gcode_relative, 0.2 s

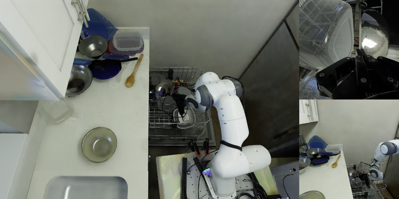R 625 182 -250, 61 65 -45, 34 30 89, 3. Camera -108 419 1123, 46 -4 -89, -9 -100 0

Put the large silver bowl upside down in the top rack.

G91 G1 X0.4 Y0.1 Z-0.1 A0.0 B0.0 C0.0 S0.0
